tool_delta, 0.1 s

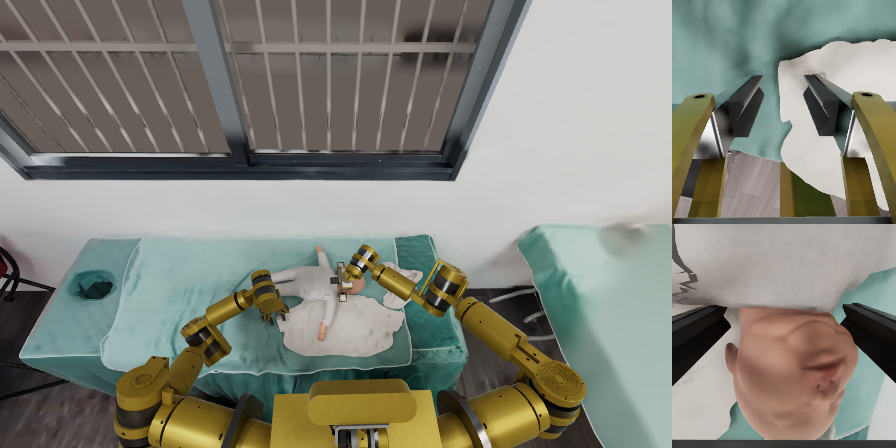R 31 1234 646, -11 92 36, -7 -37 93, 91. L -226 1254 488, 1 100 2, 92 -1 38, 37. Camera 1286, 1 78 62, 100 -1 0

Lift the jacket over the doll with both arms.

R500500503501500501501 L500500502500500500499
